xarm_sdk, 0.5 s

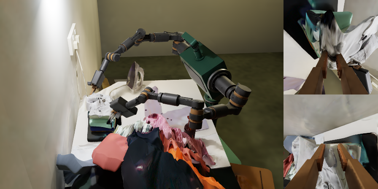R 770 -110 201, 58 45 -68, -26 -69 -68, 20. L 679 106 177, 45 -61 -66, 70 -22 68, 11. Camera 996 1472 1264, -28 -77 -56, -94 34 0
right.set_servo_cartesian([770.3, -110.0, 201.2, -134.8, -16.5, -36.4])
right.set_gripper_position(233)
left.set_servo_cartesian([679.2, 105.6, 177.4, 134.2, 19.3, 54.2])
left.set_gripper_position(135)

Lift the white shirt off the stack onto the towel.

right.set_servo_cartesian([766.1, -110.6, 221.5, -133.3, -20.8, -36.7])
right.set_gripper_position(87)
left.set_servo_cartesian([677.2, 105.3, 187.5, 134.2, 19.3, 54.2])
left.set_gripper_position(22)
